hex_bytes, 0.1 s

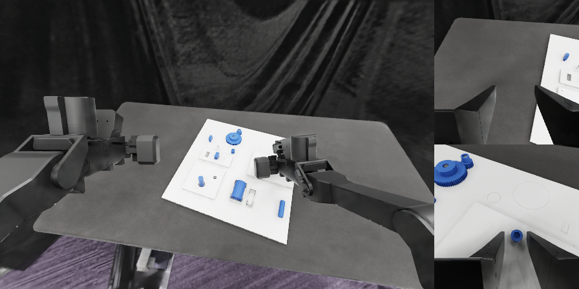R 193 518 361, -11 66 74, 99 0 14, 24. L -224 362 301, 2 66 75, 100 0 -2, 43. Camera 555, -1 77 64, 100 1 0

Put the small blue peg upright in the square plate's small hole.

7FC8038098027FF7F6FFF8008008008008008007FF
